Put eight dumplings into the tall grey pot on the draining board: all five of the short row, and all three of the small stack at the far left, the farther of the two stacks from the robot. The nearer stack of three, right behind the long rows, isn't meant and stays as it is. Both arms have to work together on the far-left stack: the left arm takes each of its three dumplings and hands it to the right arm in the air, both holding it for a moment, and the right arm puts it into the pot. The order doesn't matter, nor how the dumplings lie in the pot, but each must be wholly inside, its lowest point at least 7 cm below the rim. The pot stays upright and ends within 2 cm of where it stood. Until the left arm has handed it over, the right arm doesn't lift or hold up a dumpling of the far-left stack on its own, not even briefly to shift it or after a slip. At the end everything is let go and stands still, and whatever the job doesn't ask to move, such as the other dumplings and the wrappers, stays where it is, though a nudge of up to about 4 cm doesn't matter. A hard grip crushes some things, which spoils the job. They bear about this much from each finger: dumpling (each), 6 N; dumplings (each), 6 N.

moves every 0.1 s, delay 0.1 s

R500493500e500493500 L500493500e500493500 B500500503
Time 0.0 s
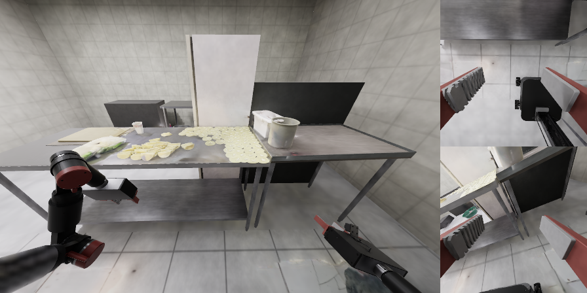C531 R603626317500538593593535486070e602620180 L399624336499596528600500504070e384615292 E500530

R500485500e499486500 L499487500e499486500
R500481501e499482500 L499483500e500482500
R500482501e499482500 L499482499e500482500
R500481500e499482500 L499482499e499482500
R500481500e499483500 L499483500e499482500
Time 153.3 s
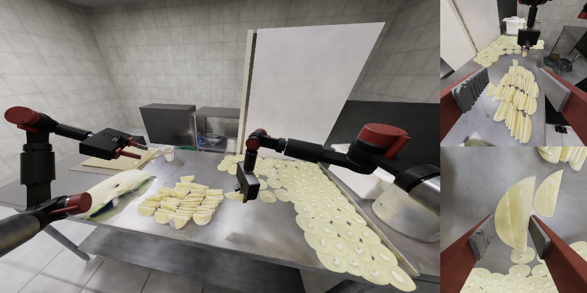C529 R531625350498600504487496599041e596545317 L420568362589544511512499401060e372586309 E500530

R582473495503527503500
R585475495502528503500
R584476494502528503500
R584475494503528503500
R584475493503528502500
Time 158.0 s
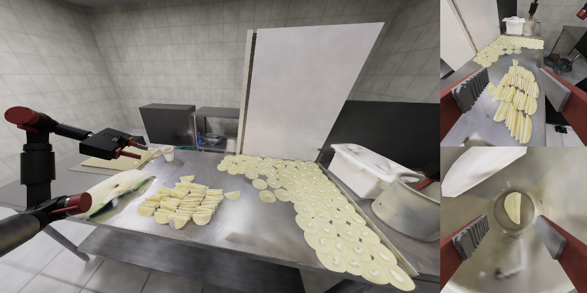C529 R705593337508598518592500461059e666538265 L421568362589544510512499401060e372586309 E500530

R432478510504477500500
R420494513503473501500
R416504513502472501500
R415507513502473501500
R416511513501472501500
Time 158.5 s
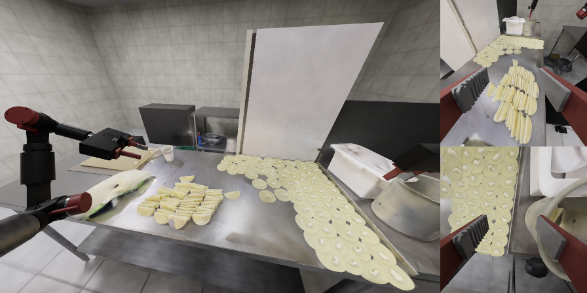C529 R667588343497597525600502503059e667538259 L421568362589544510512499401060e372586309 E500530

R417515514501471501500
R416518514502472501500
R416520514502472501500
R417521514501472500500
R417521513501472500500
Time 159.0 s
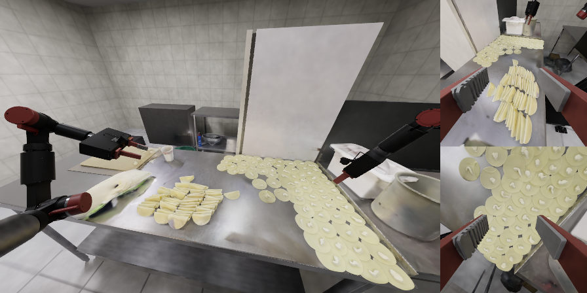C529 R623597351483596522585503553059e663538271 L421568362589544510512499401060e372586309 E500530

R418520513502473501500
R416522513501472501500
R416522513501472501500
R415522513501473501500
R417521512502473501500
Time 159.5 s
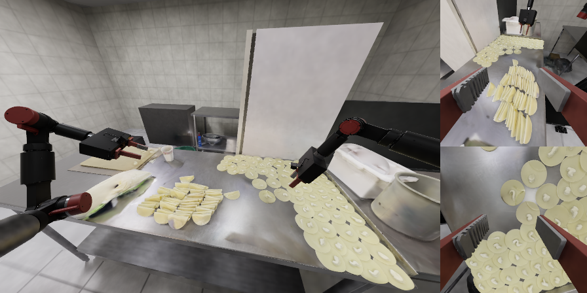C529 R579608358472595513546501589059e646540295 L421568362589544510512499401060e372586309 E500530

R415521512502472501500
R416521512501473501500
R415522512501473501500
R424522510501474501500
R430522508501476500500
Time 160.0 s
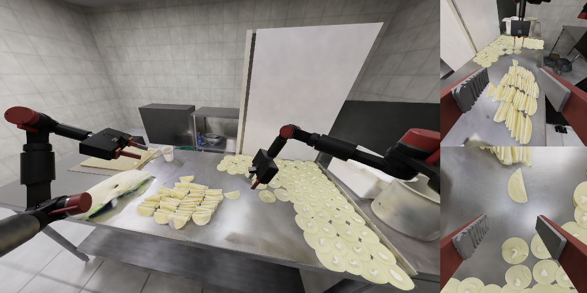C529 R535619365466594500496498600059e612549316 L421568362589544511512499401060e372586308 E500530

R451529505500485500500
R470535501500493500500
R488529501
R495519499
R499509500
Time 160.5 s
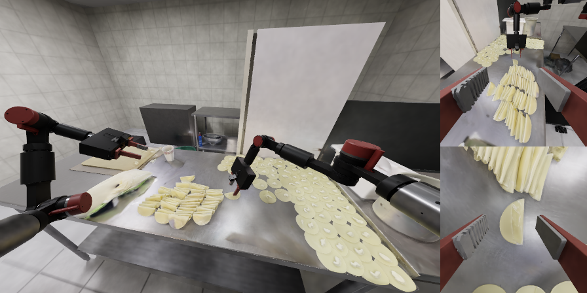C529 R516633367467594494476498597059e588558319 L421568362589544511512499401060e372586309 E500530

R500503500
hold
hold
R501509500500501500495
R502518500500501500495
R503521500
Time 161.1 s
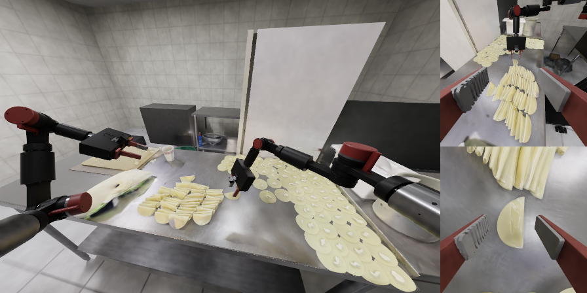C529 R516638367466594494477497597055e588560319 L421568362589544511512499401060e372586309 E500530

R503520500499501500500
R501515500
R500511500
R500505500500500500491
R500502500500500500491
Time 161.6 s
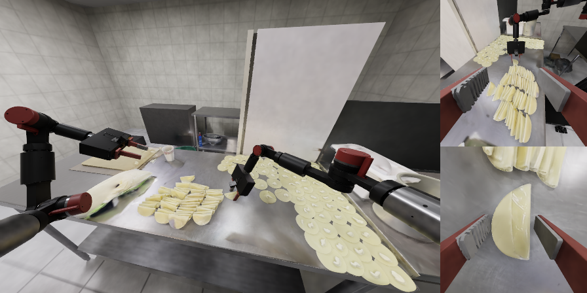C529 R517644368466594494478498597053e588564319 L421568362589544511512499401060e372586309 E500530

R500500500500500500495
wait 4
R500499500
R500498500
hold
R500497500
R500495499
R500497500
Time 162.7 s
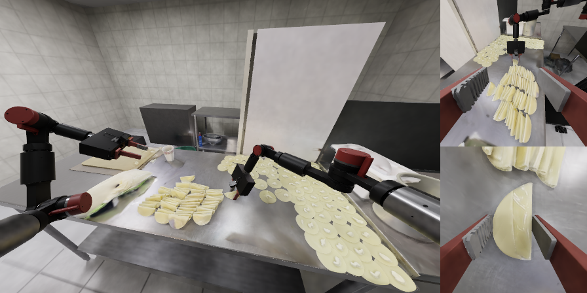C529 R517644368466594494477498597048e588564319 L421568362589544511512499401060e372586309 E500530

hold
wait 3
R500490500
R500480500
R507466499
R513455498500501501500
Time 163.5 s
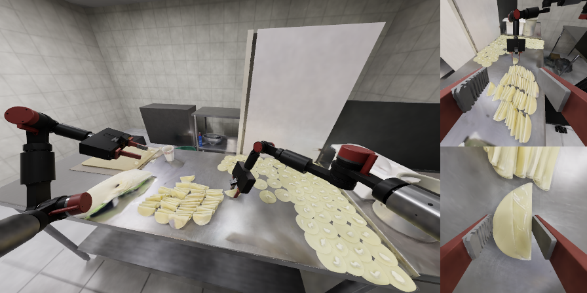C529 R518638367467594494477498597048e591560319 L421568362589544511512499401060e372586309 E500530

R536456496500512500500
R557463492499522499500
R575469491500526499500
R582473489500527500500
R585474488499527500500
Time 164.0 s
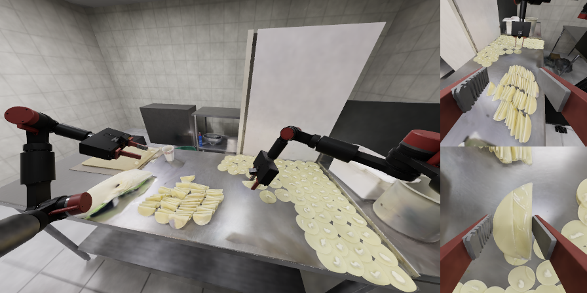C529 R544618363467594504510499600048e620548313 L421568362589544510512499401060e372586309 E500530

R584473488499527499500
R584473488499527499500
R582474488499527500500
R582474487499527500500
R584474486499527500500
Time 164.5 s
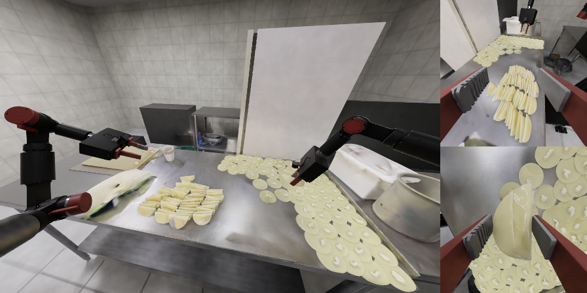C529 R588604357474595517558501582048e651539289 L421568362589544510512499401060e372586309 E500530

R583474487499527499500
R583474487499528499500
R583473486499528500500
R583474486499527500500
R583477486499528500500
